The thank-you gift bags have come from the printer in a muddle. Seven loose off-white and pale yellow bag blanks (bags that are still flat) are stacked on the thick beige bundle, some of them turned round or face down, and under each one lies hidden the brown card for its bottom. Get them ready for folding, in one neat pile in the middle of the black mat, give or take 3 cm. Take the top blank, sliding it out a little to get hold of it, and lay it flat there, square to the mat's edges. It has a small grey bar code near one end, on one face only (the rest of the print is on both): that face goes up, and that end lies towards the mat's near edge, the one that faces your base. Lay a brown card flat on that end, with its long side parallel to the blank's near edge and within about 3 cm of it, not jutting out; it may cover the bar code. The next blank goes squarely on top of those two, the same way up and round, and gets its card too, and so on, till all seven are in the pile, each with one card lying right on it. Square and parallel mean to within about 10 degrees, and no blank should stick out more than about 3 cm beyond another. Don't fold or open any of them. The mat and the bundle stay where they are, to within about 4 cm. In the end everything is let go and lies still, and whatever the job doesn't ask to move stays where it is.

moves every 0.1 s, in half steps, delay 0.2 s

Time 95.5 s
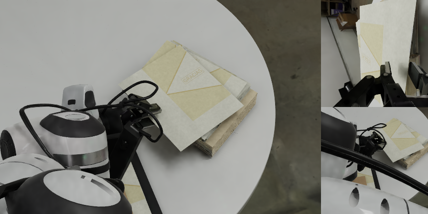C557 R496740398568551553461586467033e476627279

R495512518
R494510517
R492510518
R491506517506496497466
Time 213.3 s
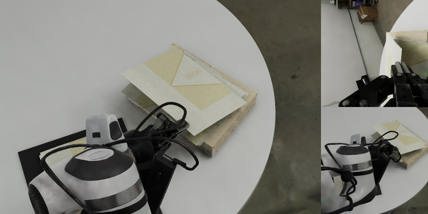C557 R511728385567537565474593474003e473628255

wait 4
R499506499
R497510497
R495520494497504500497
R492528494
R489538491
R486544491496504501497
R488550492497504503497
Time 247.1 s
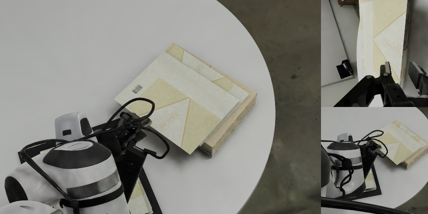C557 R491742391555550567468587462033e473630265

R516536537
R509534536
R503530530
R500528527
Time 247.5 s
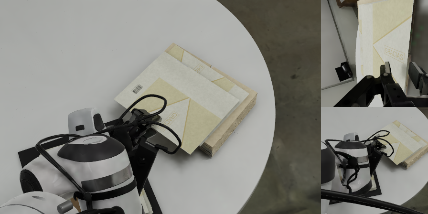C557 R496745395555550566468586461033e473633269

R496524520
R495520515
R494518514
R494518511
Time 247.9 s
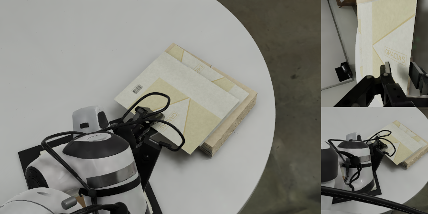C557 R497746397555550566468587461033e474635271

R493514510500498500466
R493510510501498499466
R494494508506498495470
R495478507509498492480
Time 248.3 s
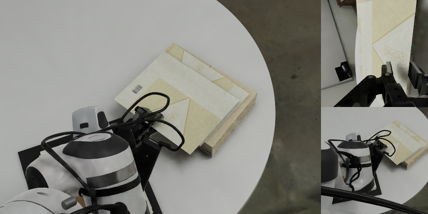C557 R497746397555550567468587461025e474636271

R500454511513498488488
R504436513518498484488
R508418512516500485490
R511408509515500486491e497472467
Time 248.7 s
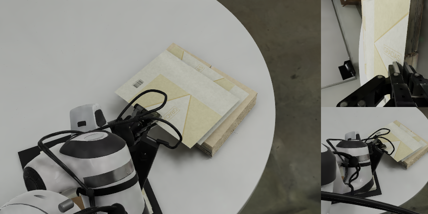C557 R496743399556547569470588464010e473636269

R519404512512520486493
R526404514509540489495
R518434508505536493500
R504462504499526499500
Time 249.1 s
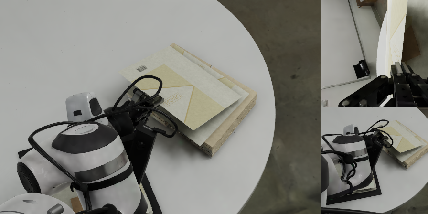C557 R499730402562536570476593473004e473634266

R501490499493514501500
R502504493492510500497
R500510489492508500497
R499510487493508498497
